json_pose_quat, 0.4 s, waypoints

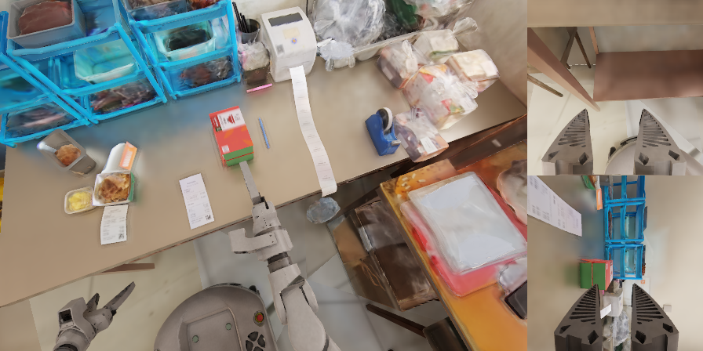R 618 -367 151, 99 3 -12, 12 1 99, 75. L 454 213 -175, 52 -2 -85, -2 -100 2, 119. Base. Camera 384 -345 725, 35 -11 -93, -31 -95 0
{"right": {"position": [0.618, -0.367, 0.151], "rotation": [0.463, 0.519, 0.540, 0.474], "gripper": 0.075}, "left": {"position": [0.454, 0.213, -0.175], "rotation": [0.010, 0.963, -0.007, 0.270], "gripper": 0.119}, "base": [0.000, 0.000, 0.000]}

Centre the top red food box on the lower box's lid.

{"done": true}
